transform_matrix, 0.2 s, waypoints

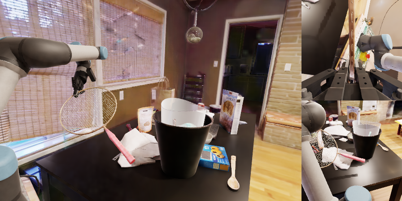R 388 362 333, -50 -61 -61, -54 -34 77, 8. Camera 8 -598 523, 70 68 -22, 71 -71 3
matrix: 0.682 -0.536 -0.497 0.388 -0.713 -0.338 -0.614 0.362 0.161 0.773 -0.613 0.333; gripper: 0.008

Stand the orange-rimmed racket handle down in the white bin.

matrix: 0.639 -0.691 -0.338 0.386 -0.739 -0.431 -0.517 0.329 0.211 0.580 -0.786 0.455; gripper: 0.000
